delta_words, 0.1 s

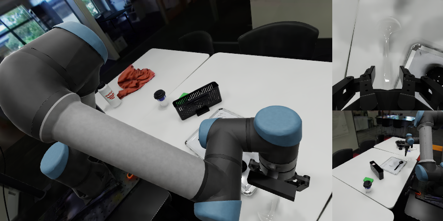R 101 582 212, 0 100 0, -82 0 57, 45. Camera 677, -27 62 73, 92 40 0

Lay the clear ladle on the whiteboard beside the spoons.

R down 18 tipaway 0
